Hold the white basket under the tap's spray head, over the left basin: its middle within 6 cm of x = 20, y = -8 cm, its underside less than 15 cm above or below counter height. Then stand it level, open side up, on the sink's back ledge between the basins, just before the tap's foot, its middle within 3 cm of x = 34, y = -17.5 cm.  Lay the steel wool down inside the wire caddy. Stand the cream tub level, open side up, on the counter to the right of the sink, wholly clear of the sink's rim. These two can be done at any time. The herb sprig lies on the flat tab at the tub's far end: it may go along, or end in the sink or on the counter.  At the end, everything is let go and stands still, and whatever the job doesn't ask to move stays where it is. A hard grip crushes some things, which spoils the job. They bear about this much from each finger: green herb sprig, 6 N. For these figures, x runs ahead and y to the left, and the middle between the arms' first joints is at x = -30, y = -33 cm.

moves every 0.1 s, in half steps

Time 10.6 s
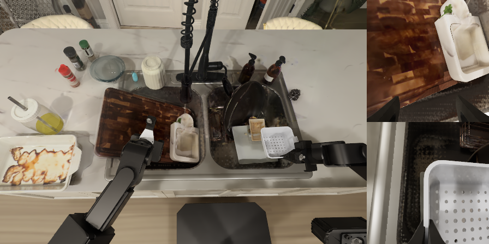C565 R589675295447583517495476597003e684652259 L470665306508586550597505475056e425628216

R424492515503504501498e447514567
R422490519503504501498e445504570
R431490519504502498498
R425492517501504502498
R424496523501508502498
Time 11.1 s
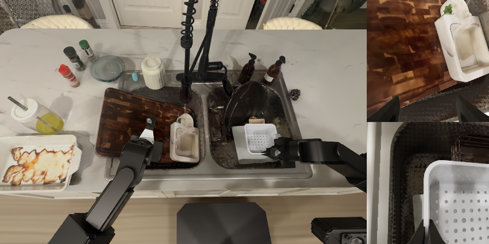C565 R571674298448583522502476597003e670657272 L470665306508586550597505475056e425628216

R426496523501508502498e441488563
R426494523500506500498e443474567
R435496528503506494498
R427498525502506499498
R424502520500504500498e432484550
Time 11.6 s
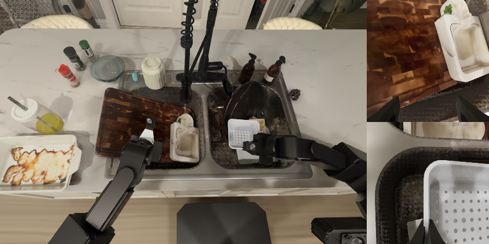C565 R554674303449583524509477597003e654658284 L470665306508586550597505475056e425628216

R429500529502506499498e437470552
R436496534504504495498
R430502531
R428506531502504499498
R433504536502506499498e437466538
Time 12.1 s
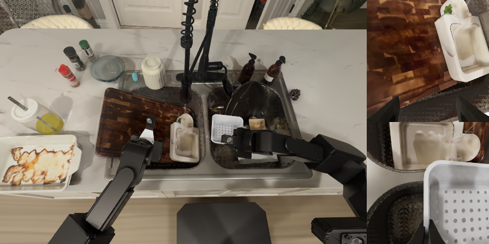C565 R537676309450582527513477596003e638655292 L470665306508586550597505475056e425628216

R433504536e439456539
R438504542503500494498
R438508540
R434512538
R436510541
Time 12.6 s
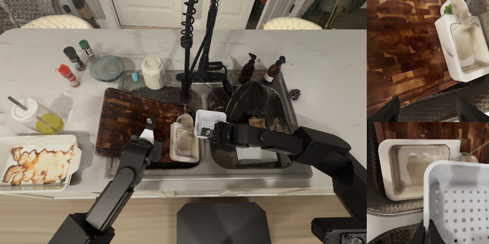C565 R522678316450583526513477596003e624650298 L470665306508586550597505475056e425628216

R440508545504500498498
R442508545e440466519
R450510542e444466514
R456506537502500495498
R461504530
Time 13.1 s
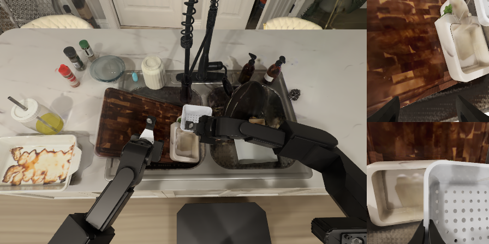C565 R509681323450583526512476596003e611646301 L470665306508586550597505475056e425628216

R476500522
R481498519
R480498518
R477496517
R481494515504498498498
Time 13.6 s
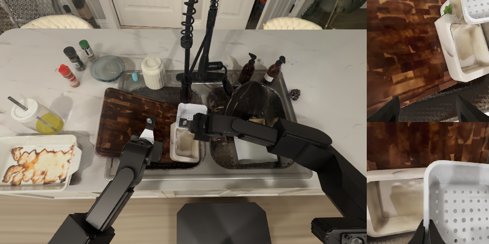C565 R504682326451583526512477596003e606644301 L470665306508586550597505475056e425628216

R483494516
R485496515
R482496514
R485494510
R491492509e490476507
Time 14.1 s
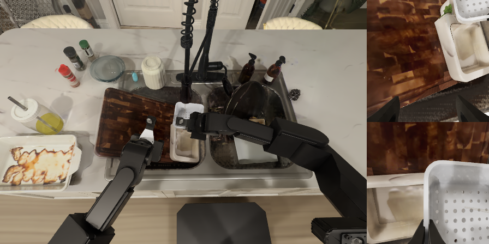C565 R502683328451583526512477597003e603643301 L470665306508586550597505475056e425628216

R496490509e495476507
R498490510
R498492510
R498492508
R497492504
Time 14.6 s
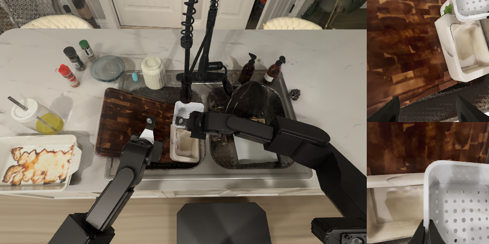C565 R502682329451583527511475596003e602641302 L470665306508586550597505475056e425628216

R496494500
R496498497
hold
hold
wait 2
R522500511500496500498
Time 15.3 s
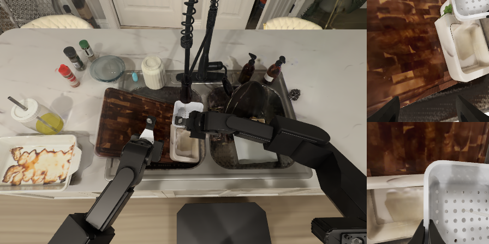C565 R501682328451583526510475596003e603640302 L470665306508586550597505475056e425628216

R542500523
R571502544502498499498
R589506557502498499498
R586502559
R575498555
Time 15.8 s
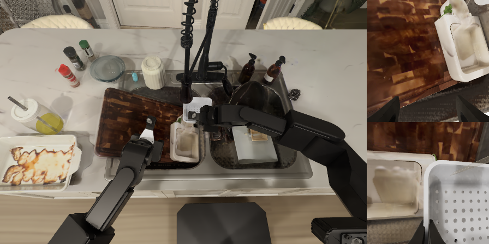C565 R514683335450583524504475597003e613638303 L470665306508586550597505475056e425628216

R559496559500514500498
R551498570500524500498
R534496572499530503498
R526496574501536502498
R513496570500538500498
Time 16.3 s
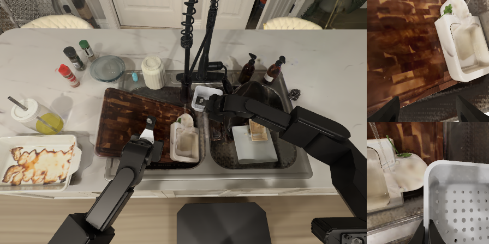C565 R522683351456583534526475593003e615636304 L470665306508586550597505475056e425628216

R494496557500534500498
R476492544501528502498
R480494540501526502498
R491496534501522502498
R496502527498516501498
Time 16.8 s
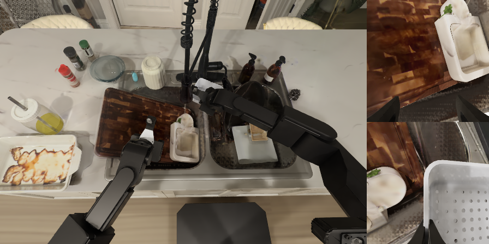C565 R518683360465583544545475585003e605636303 L470665306508586550597505475056e425628216

R497504524498512501498
R495502521501512502498
R497500515501510502498
R498504508
R499508507
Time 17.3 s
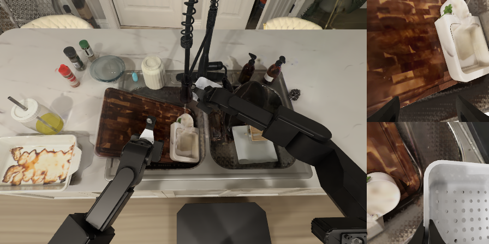C565 R517685363468583546551474582003e601636303 L470665306508586550597505475056e425628216

R501514506
R501514502
R501510497
R499506498
R499506498
R501506497
R500506496
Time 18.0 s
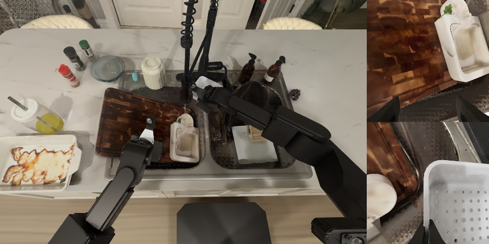C565 R517685364468582547552474581003e600636303 L470665306508586550597505475056e425628216

R501504497
R501506497
R501506497
hold
hold
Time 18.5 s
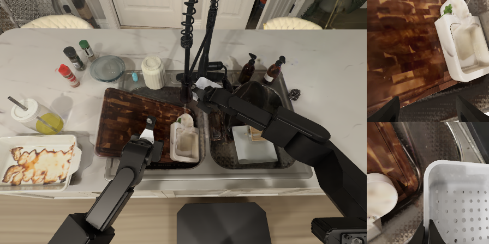C565 R517686364468583546552475581003e600636303 L470665306508586550597505475056e425628216

hold
hold
R500500500500500500540
R500500500500500500540
R500500500500500500540
R500500500500500500531
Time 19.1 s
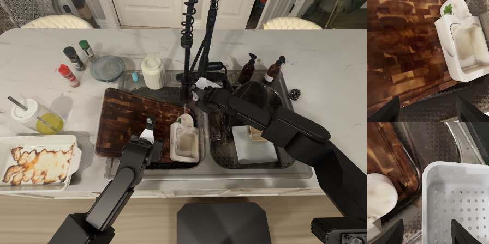C565 R517686364468583546552475581051e600636303 L470665306508586550597505475056e425628216

R500500500500500500518
R500500500500500500507
hold
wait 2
R502474499
R506448499
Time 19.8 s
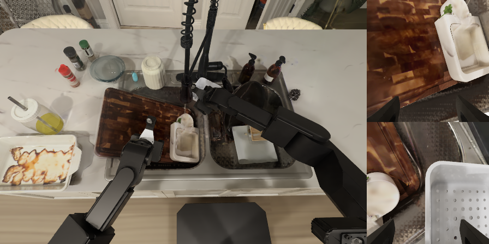C565 R516685362468583545551475582063e601636303 L470665306508586550597505475056e425627216

R513440491503498501500
R532438492505498502500
R554462478503496501500 Le496484502
R562480463501494502500 Le496482502
R547488461501494502500
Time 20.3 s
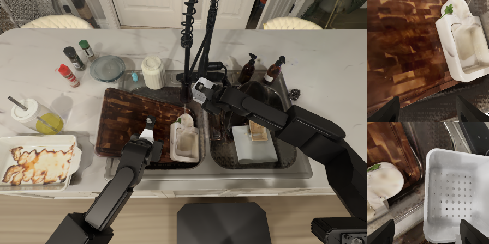C565 R524675356466582546548474583063e613636304 L470665306508586550597506475056e424626216

R542498451496490502500
R542494443495486503500
R554488448495486503500
R560486450493484504500
R554482448491480505500
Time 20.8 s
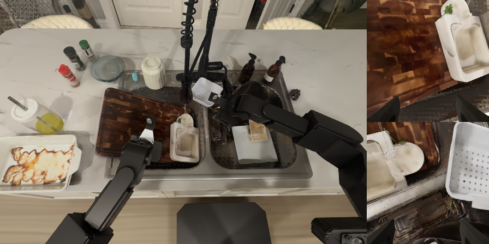C565 R534672341458584535537480591063e629639302 L470665306508586550597506475056e425626217

R552482449491480505500
R553482451493482504500 L510510506501498502500
R553482447492482502500 L518522513501494506500
R550484446491482500500 L532530517503496505500
R549480447494480501493 L544542519501496506500e517558552
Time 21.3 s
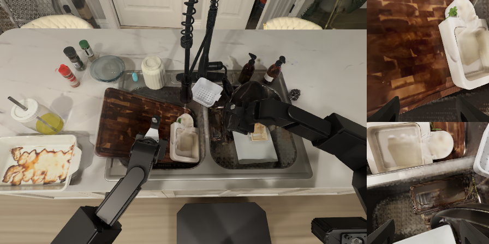C565 R544668327450585519519489598062e643639298 L472669309500586552597512480056e427634222

R548480445493478499493e557470488 L543548525501492511500e523560565
R550480449495480498500e555462489 L551548527501494511500
R549478451499480494500 L554554525500494509500
R543474445497478495500 L552556529501492511500
R541478444497476495500 L543558529499490512500e539546570
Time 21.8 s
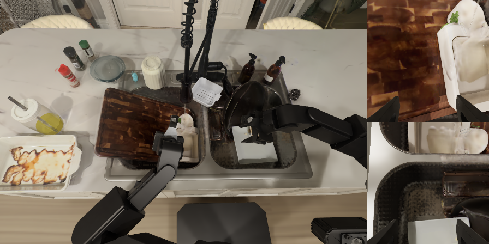C565 R553663311448586502497496600056e654633295 L484680316486583554596524489056e435649238

R541478449499478494500e537448494 L543558529498490510500e539534570
R538478457499482494500e534438496 L530548527499492514500
R537482462500484491500 L530546522498492510500
R529488469499488494500 L524540519498494508500
R521496480500492496500 L514528513496496505500e517502532
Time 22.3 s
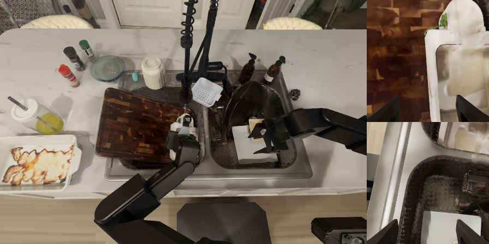C565 R558658300451587492482498598056e659625294 L492689321475581553594532494056e443656250

R520494487500494496500e515456499 L507520512500494504500e512492532
R520494487499494494500e515450499 L507516512499496507500
R525494491502496492500 L503520510499496507500
R519498490500496496500 L509518509
R518502488500496496500 L506516508500496504500e510496524
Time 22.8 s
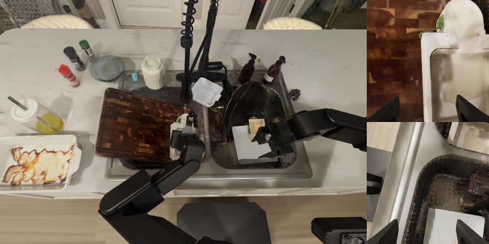C565 R560656296453587489476499597056e661620294 L494692322472580553594535497056e446656255

R518498491500498496500e512466496 L505516509498496505500e510490527
R518496491500496496500e512460496 L506512511499498507500
R520496499502498495500 L503512510
R514500501 L505512504
R512504501 L499508503e503494510
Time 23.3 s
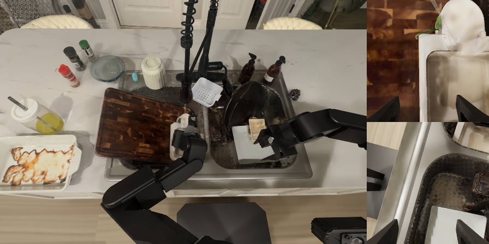C565 R562655294454588488473499596056e661616294 L495694324469579552593537498056e448655259

R511504503 L499506503e502494508
R511504503 L496504502
R511504503 L495504503
R511504503 L495504503
R509500504 L494502501
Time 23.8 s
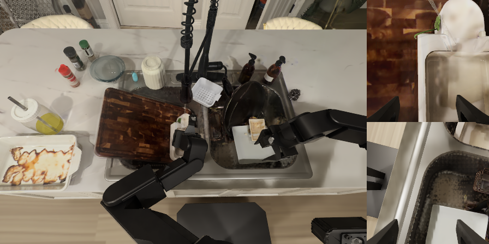C565 R563656294455588488473500596056e662616294 L495695324468579552593538499056e448655260

R504498503 L496502500
hold
hold
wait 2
L490514503495498507500
L479530507490496512500
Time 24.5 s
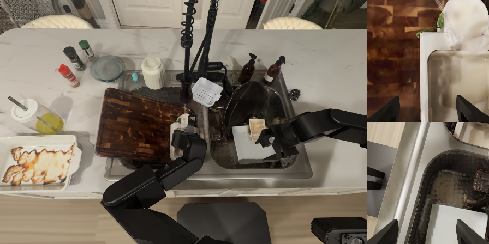C565 R563656294455589488473500596056e662615294 L493696324466579550591540499056e448655260

L473538512490496512500
L481534515495498507500e504490516
L489528513496500505500e505486518
L488518511497500506500
L492510506
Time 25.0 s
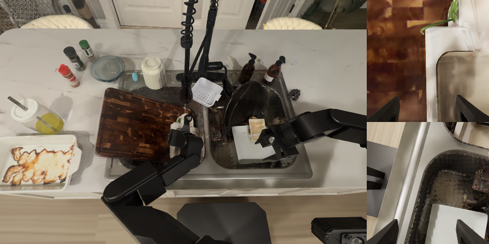C565 R563656294455589488473500596056e662615294 L488703327460579546589546499056e449653262

L496512505
L501514506e502488512
L498516505e501486515
L496508509
L493510508
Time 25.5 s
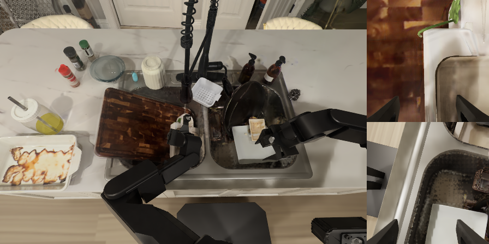C565 R563656294455589488473500596056e662615294 L487706329460579546589546499056e449652264

L494512506
L496508502
Le500492509
Le500490509
hold
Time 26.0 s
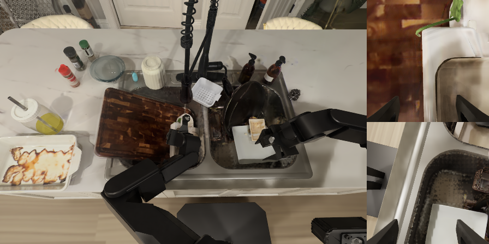C565 R563656294455589488473500596056e662615294 L487708329460579545589546498056e449651265

L503498501
hold
hold
L503498501500502500460
L503498501500500500460
L500498500500500500460
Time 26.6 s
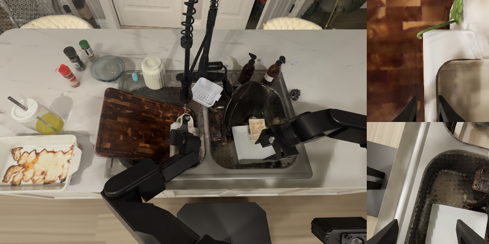C565 R563656294455589488473500596056e662615294 L487707329460579546589546498015e449651265

L500500500500500500480
L500500500500500500491
L500500500500500500491
L500500500500500500491
L495478496500500491491
L488454490500500482491
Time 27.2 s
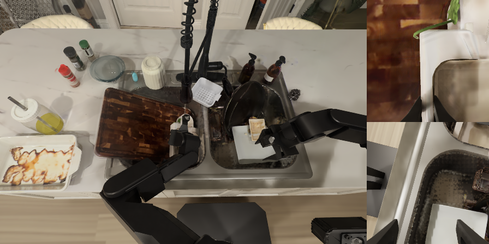C565 R563656294455589488473500596056e662615294 L487706328463582544590542497010e447649263

L483424484502504474491
L487408484507508467491
L490408481508510464491
L491416475504512466491e445444432
L503430467502516470491e454450436
